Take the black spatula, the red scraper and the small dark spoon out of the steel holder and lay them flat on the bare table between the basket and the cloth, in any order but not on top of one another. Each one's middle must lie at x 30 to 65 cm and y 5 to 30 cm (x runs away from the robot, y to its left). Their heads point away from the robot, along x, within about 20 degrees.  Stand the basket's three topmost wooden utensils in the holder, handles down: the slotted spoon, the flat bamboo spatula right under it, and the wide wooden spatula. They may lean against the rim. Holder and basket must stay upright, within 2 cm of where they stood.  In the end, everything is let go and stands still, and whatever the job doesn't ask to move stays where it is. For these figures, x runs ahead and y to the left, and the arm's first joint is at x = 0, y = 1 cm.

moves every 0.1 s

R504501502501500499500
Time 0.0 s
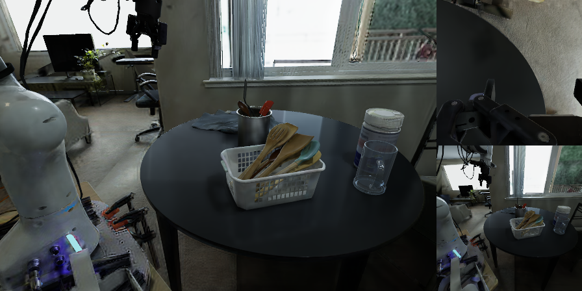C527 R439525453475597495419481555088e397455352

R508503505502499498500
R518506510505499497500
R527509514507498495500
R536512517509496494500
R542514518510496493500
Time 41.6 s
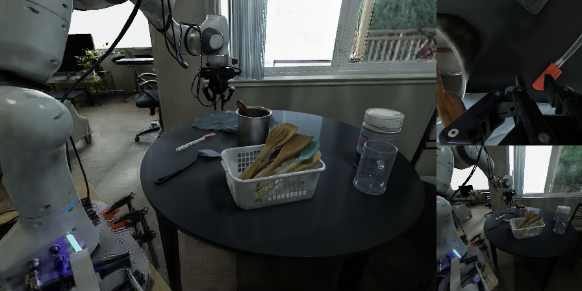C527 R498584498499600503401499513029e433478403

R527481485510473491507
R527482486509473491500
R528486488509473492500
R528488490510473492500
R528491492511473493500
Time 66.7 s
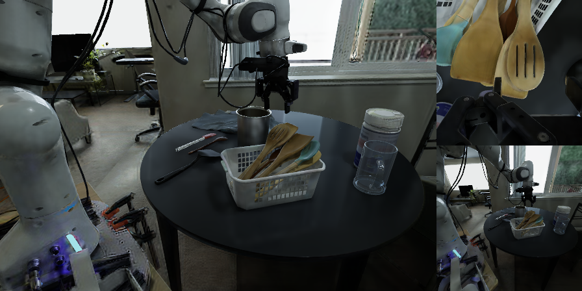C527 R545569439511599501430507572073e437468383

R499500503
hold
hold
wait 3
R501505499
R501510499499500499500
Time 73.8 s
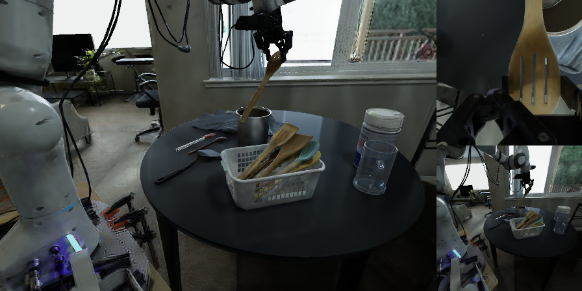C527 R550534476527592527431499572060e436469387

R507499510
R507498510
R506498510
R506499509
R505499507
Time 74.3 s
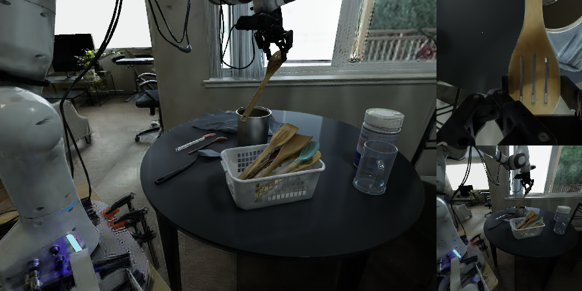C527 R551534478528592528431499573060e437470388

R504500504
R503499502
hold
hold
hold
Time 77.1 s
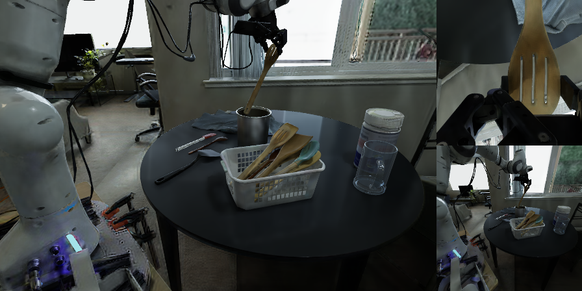C527 R553532501536581546430491570060e439474394

R501543526502495495490
R498546517500494495490
R496547511499494496490
R494547507498494496490
R494546505498495497490
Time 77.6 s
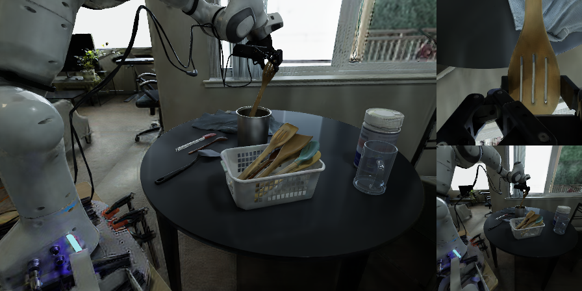C527 R551549506537580547427494568060e442479398

R495533504498496497490
R496530504498496498490
R497527504498496498490
R497523504499496498490
R498522504499496498490
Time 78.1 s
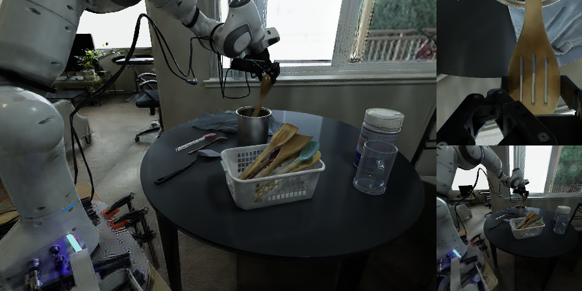C527 R550559506538580546426496567060e442481400

R498521504499496499490
R499519504499496499490
R500515504499496499490
R501513504499497499490
R501512504499497499490
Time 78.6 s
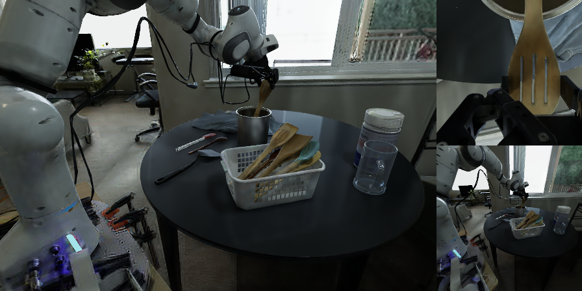C527 R549565506537581546425497567060e443482401

R501512505500497499490
R501511505500497499490
R501510505500497499490
R501510504499497499490
R501507504500497499490
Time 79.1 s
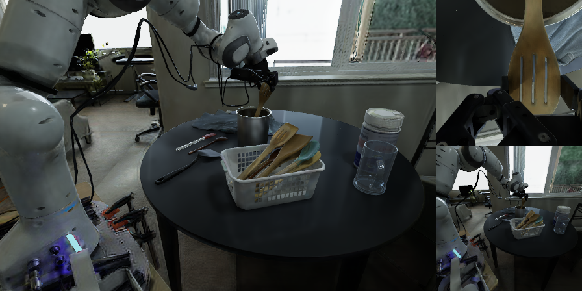C527 R549567506537581545425497567060e444483401

R501506504500497499490
R501504505500497499490
R501504504500497499490
R501503504500497499490
R502503504
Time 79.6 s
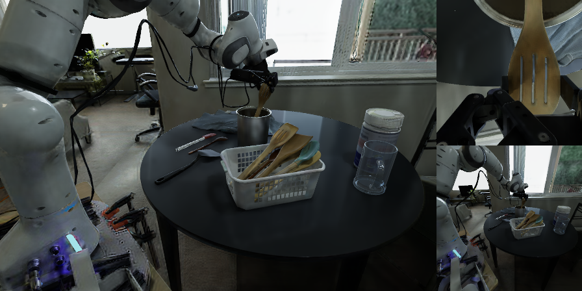C527 R548568506537581546424497565060e444483402

R502502503500498500514
R503501503500499500514
R503499503500499500514
R502499503500500500507
R501500502
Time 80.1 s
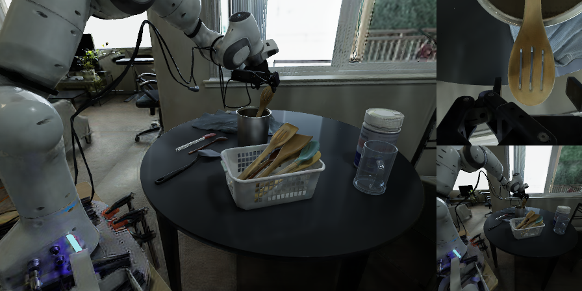C527 R549568507537581546423498564074e445484402

hold
hold
hold
hold
hold
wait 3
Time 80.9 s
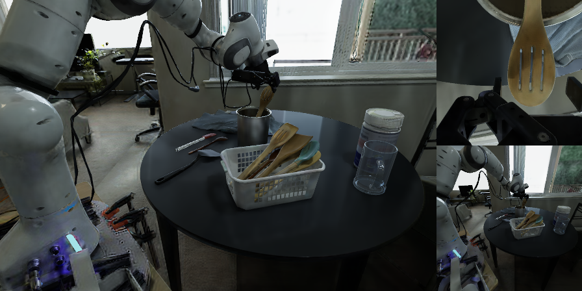C527 R549569507536581546423498564074e445484402

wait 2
R498495496
R497490494
R495483484499501501500
R494477475
R493477461497502503500
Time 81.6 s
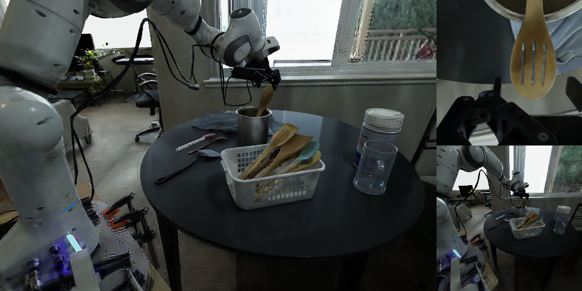C527 R550565505536581546424498565074e444482400

R492481451495503505500
R493489443494504506500
R493495441493504507500
R494501441492505507500
R495504442492505508500
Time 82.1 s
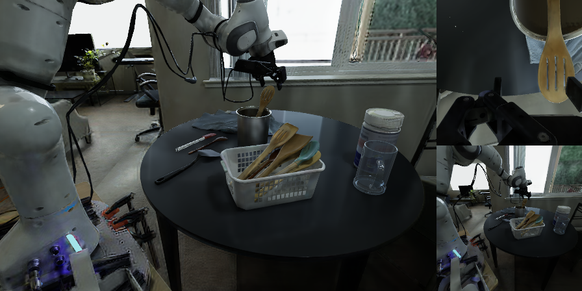C527 R551562489532587539427496568074e442476394

R495505442492505508500
R496505443491505508500
R496505442491506508500
R496504443490506508500
R496504443490506508500
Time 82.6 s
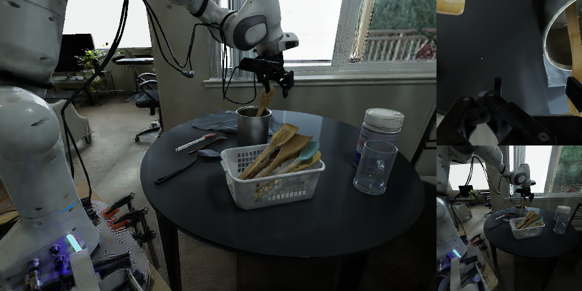C527 R552565471524593528432495573074e441473389

R496503444490506508500
R497503444491507507500
R497503445491507507500
R496502458493505505500
R496502462493505505500
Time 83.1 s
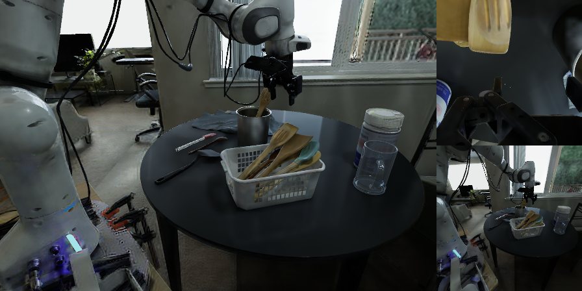C527 R553567454516597518437496577074e442472386

R496502466494504504500
R497502468494504504500
R498500473495504503500
R498500476495504502500
R499499479495503501500
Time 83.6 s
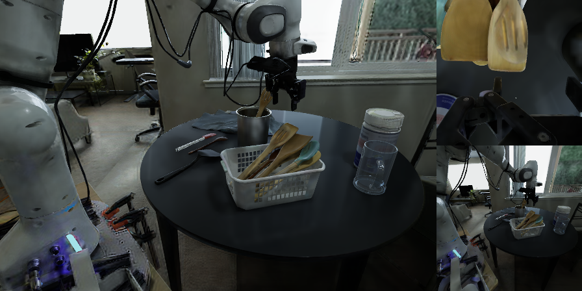C527 R553568446511599513440497580074e442471385

R499498480495503501500
R499498481496503501500
R500498482496503501500
R500498482496502501500
R500498482496502501500
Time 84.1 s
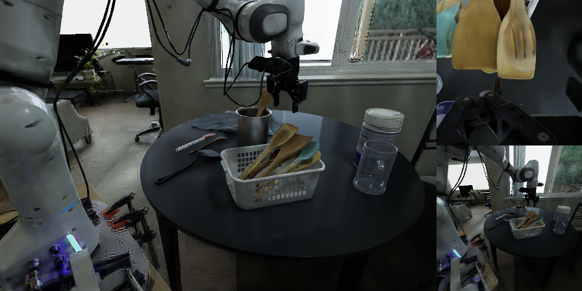C527 R553569442509599510441497581074e443471384

R500498485497502500500
R500498488497502500500
R500498490497502500500
R500498491
R500498491
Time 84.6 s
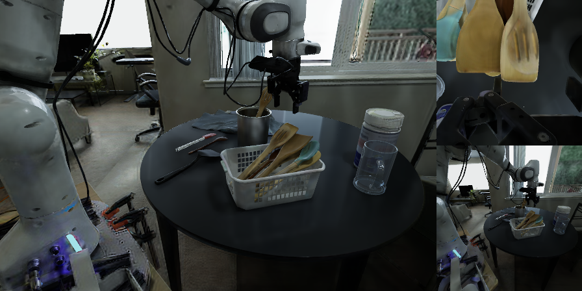C527 R553569440508599509441498581074e443471384

R501498492
R500498493
R499498496
R498498498
R498498499
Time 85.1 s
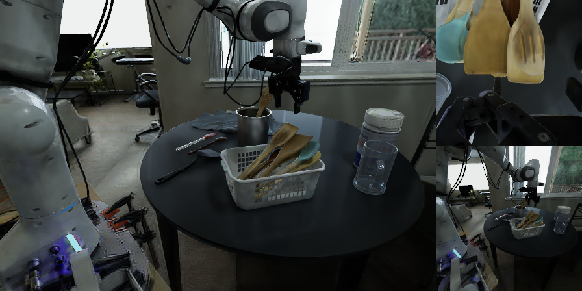C527 R554568438509599507443500582074e443471384

R498499500
hold
R498501500
R498502500
R498502500
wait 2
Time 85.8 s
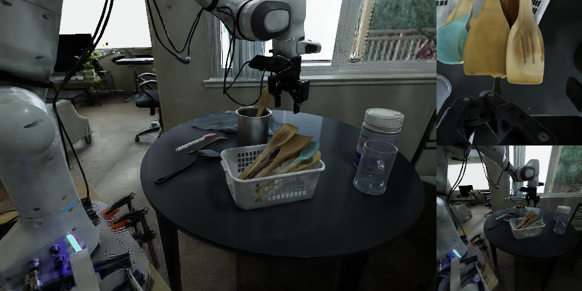C527 R553568438509599507443500582074e443471384

hold
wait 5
R502505501
R503510501
R505521501501500500500
R506530502
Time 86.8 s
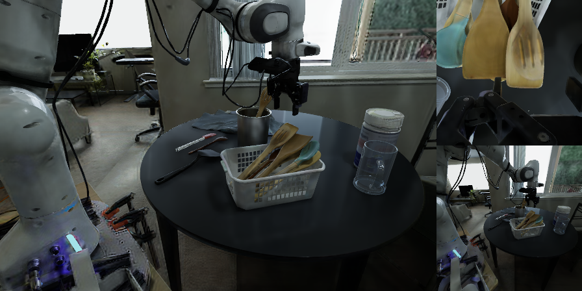C527 R552571438508599507443499582074e443471384

R508536503
R509537505
R509530506502500501500
R509525507
R509520507
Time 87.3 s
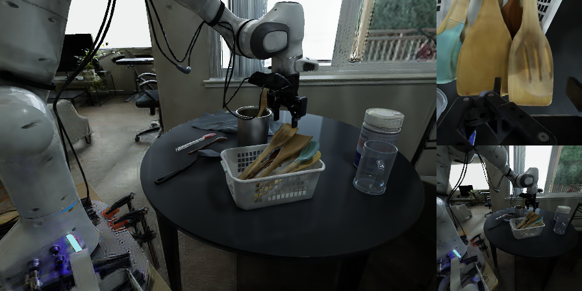C527 R553581437508600506444499583074e446474385

R509518507
R508515507
R508514507
R508514507
R508515507
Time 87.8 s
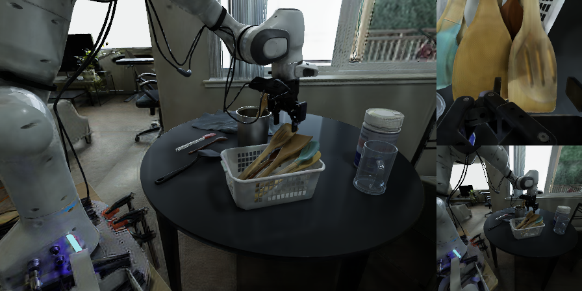C527 R553584438507600506444499583074e447475386

R508514507
R508513507
R508511506
R508508506
R507507506
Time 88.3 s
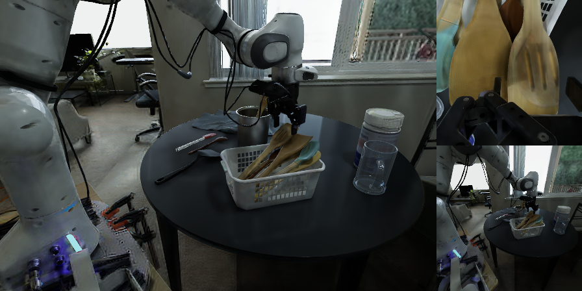C527 R553586438507600506444499583074e448476387

R507506506
R507506506
R507505505
R507504503
R506502502
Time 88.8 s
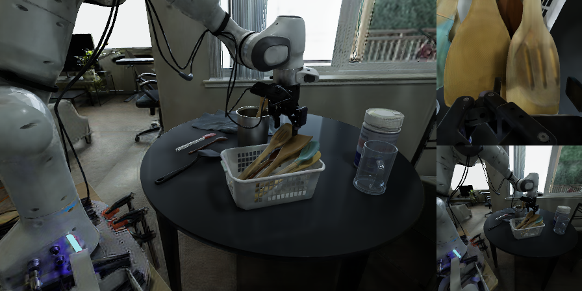C527 R554588439507599508443497582074e449477388

R504500501
hold
R500498500499500500460
R499499499499500500460
R498499499499500500460
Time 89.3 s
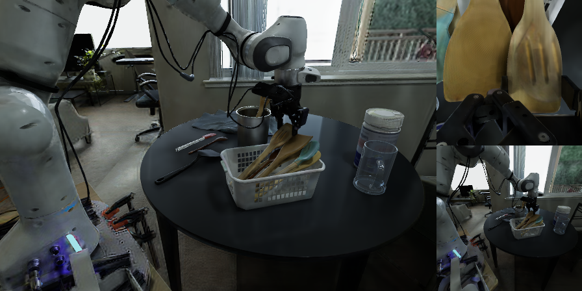C527 R556588440508599508443498582060e449478388

R497500498499500500460
R497500498499500500460
R497500498499500500460
R497500498
R497500498
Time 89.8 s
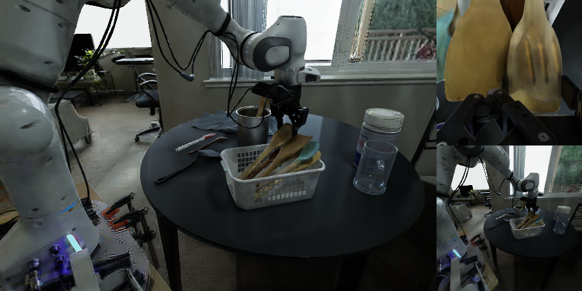C527 R556588440508599508443498582060e449478388

R497500498
R498500498
R498500498
R498500498
R498500498
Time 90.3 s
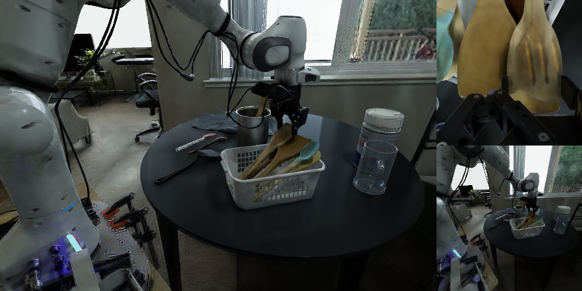C527 R556588440508599508443498582060e449478388

R498500498
R498500498
R498500498
R498500498
R498500498
R498500498
R498500499
R499498501
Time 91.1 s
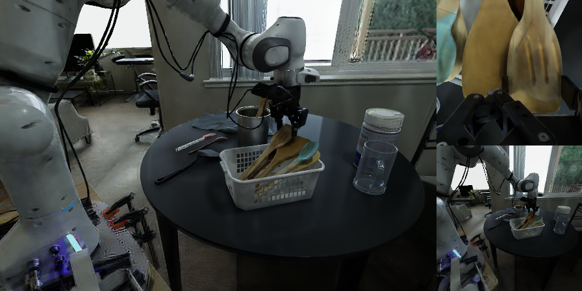C527 R555588439508599507442499582060e449478388

R500498501
R500498502
R500498502
R500498502
R500498502
R500498502
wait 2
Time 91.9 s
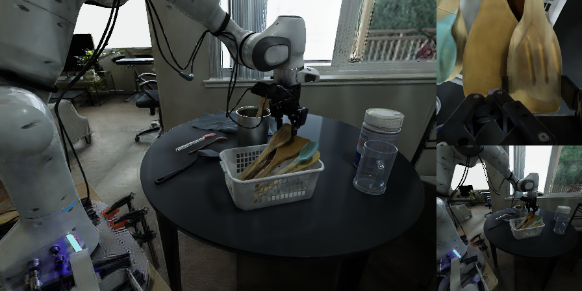C527 R555588439508599507443498582060e449477388

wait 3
R501496502
R502491503
R504480506501499499490
R506470510501499498490
R507458516502498497490
R508450521502498496490
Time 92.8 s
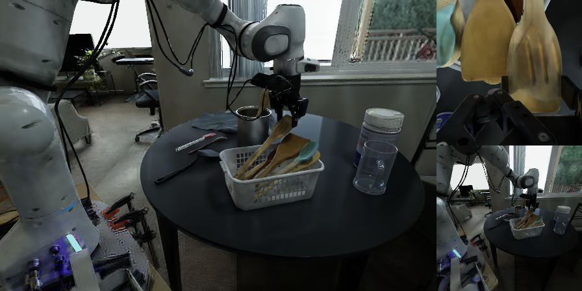C527 R555579443510599510442498582060e447475387

R508443528503498494490
R508438533503498494490
R508437537504499493490
R508438539505499493490
R508442539505500493490
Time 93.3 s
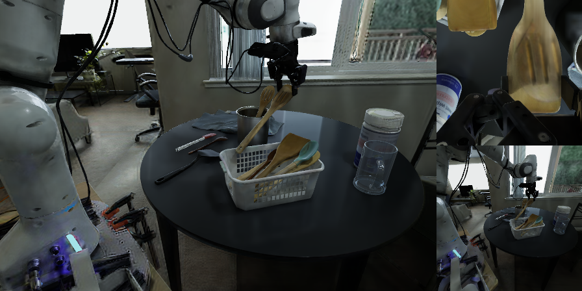C527 R556555455518597516441497580060e442472386

R508446539506500493490
R508453536505500494490
R509459533505501494490
R509468528505501495490
R509475524504501495490
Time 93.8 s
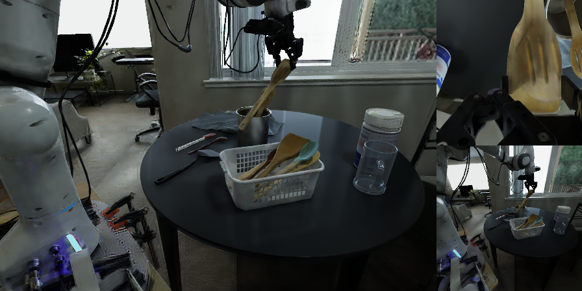C527 R557538468525594524441495581060e440471386

R508483518503501496490
R508489514503501497490
R508494510502501497490
R509497507
R509498506
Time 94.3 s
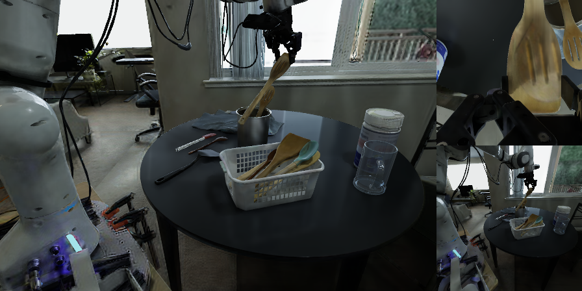C527 R557535471526593526442494581060e440471387

R509499505
R509499505
R509499505
R508500505
R506501504
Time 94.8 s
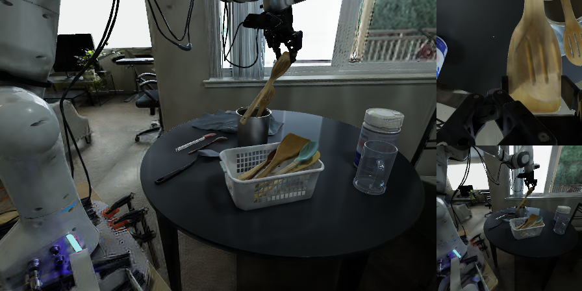C527 R558534471528592526442494581060e440471387

R505502503
R504503502
R503502502
R502501501
hold
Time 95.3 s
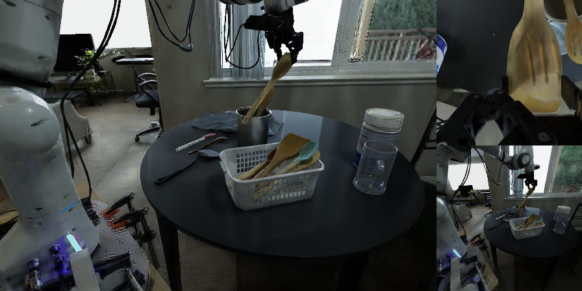C527 R559535472528592526442495581060e440472388

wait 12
R499497502501500500490
R499493506503501500490
R500486513506502498490
R501480521509503497490
R501475530512504494490
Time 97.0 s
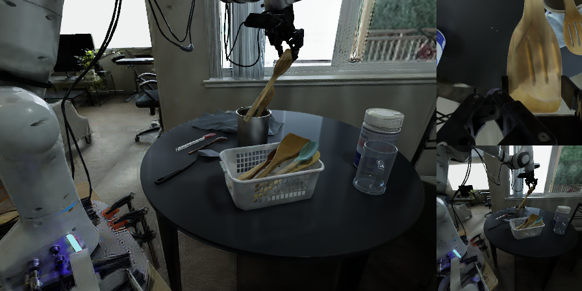C527 R560531475532590529443493582060e440472388

R500472536515504493490
R497477542516503491490
R494483545516502489490
R491502540513501487490
R488519534509499486490
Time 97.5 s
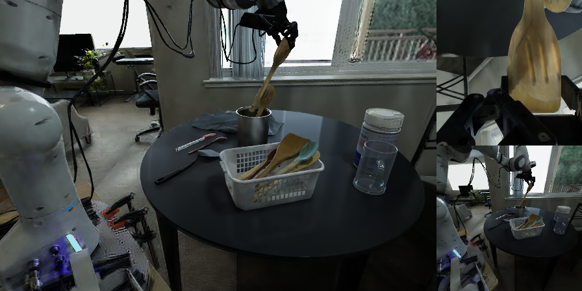C527 R561524491545578543444488582060e439472390

R487535522505498487490
R488542513501497488490
R490545506498497490490
R492545502497498491490
R493543499497498492490
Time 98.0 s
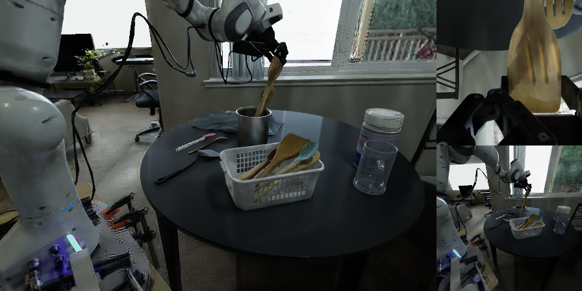C527 R557540497553572545439495579060e437473394

R493542498497498493490
R495529497498499495490
R496526497498499496490
R497522497498500497490
R498519497498500497490
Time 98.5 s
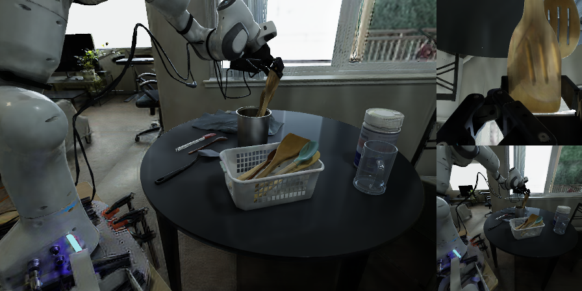C527 R555552497555571544437500578060e438476397

R498518497
R499516498
R499515498
R500511497
R500510497
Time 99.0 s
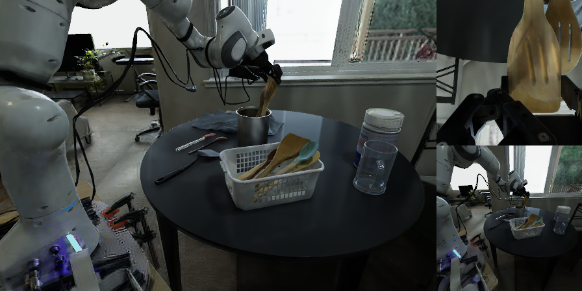C527 R554558497555571543437501578060e438477399

R500509497
R499509498
R500507498
R500506498
R500506498
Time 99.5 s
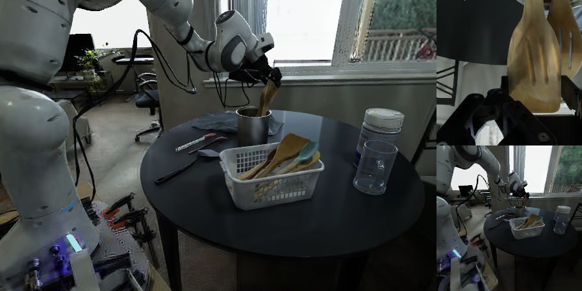C527 R554560497555571543437501578060e439478400

R500504498
R500503498
R500502498
R500501498
R500501498
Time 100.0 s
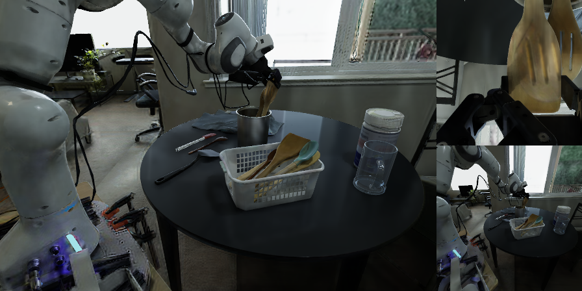C527 R554561497556571543437502578060e439478400

hold
R500500499499500500514
R500500499499500500514
R500499500500500500514
R500500500500500500507
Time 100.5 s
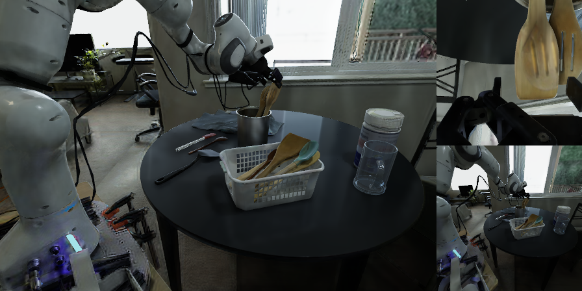C527 R554561497557570543438502578074e438478400

hold
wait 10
R498496497
R495492494
R491488483498500502500
R486484472497500504500
